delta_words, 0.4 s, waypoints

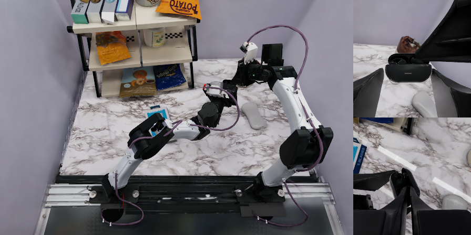R 251 711 606, -52 60 61, 82 15 55, 4. L 225 742 585, 38 -23 90, 81 -38 -44, 69. Camera 959, 1 86 50, 100 -1 0

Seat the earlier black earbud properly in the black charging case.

R left 6 up 7 away 2 tipaway 1 ccw 1 tipleft 1 open 1 L right 2 down 5 tipnear 1 cw 1 tipleft 2 close 41
